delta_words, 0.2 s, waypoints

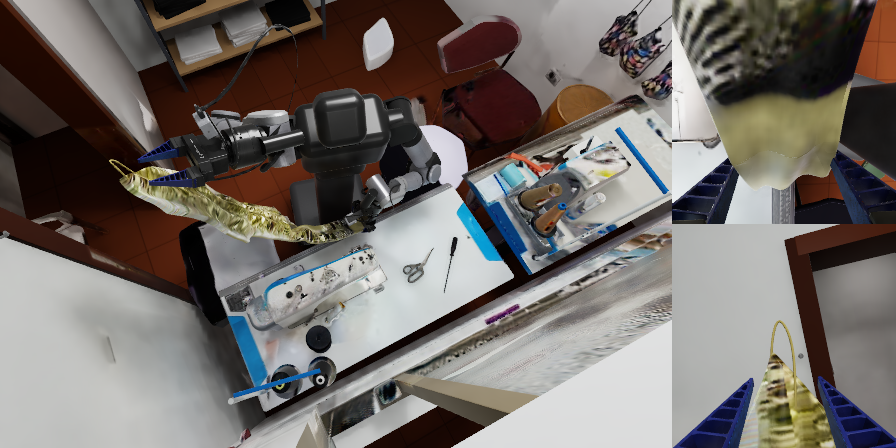R -368 630 352, -80 -37 -46, -55 15 82, 65. L 97 1508 575, -31 95 -11, -49 -6 87, 83. Camera 1588, 0 93 36, 100 0 0

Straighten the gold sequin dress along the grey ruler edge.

R left 16 down 56 near 10 tipaway 3 cw 1 tipright 5 close 37 L right 62 down 4 away 7 tipaway 3 cw 1 tipright 7 close 41
